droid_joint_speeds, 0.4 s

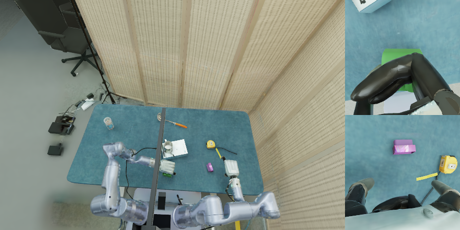R joints 8 -65 2 -99 -81 76 -16, 320 -378 132, 25 23 -94, 92 24 30, 95, tips -10 75 130, -26 159 134, -26 76 91, -40 74 78, -56 68 70. L joints -83 -90 19 -76 106 53 7, 280 -9 58, -2 0 -100, -19 -98 0, 61, tips -2 84 125, 14 142 142, 25 76 98, 36 77 77, 51 74 68. Camera -89 -42 1340, 55 2 -84, 7 -100 2

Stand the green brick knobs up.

[0.00, 0.00, 0.00, 0.00, 0.00, 0.00, 0.00, 0.00, 0.000, 0.000, 0.000, 0.000, 0.000, 0.000, 0.000, 0.000, 0.000, 0.000, 0.000, 0.000, 0.000, 0.000, 0.000, -0.27, -0.47, 0.14, 0.83, 0.41, 0.35, -0.57, 0.85, 0.000, 0.000, 0.000, 0.000, 0.000, 0.000, 0.000, 0.000, 0.000, 0.000, 0.000, 0.000, 0.000, 0.000, 0.000]
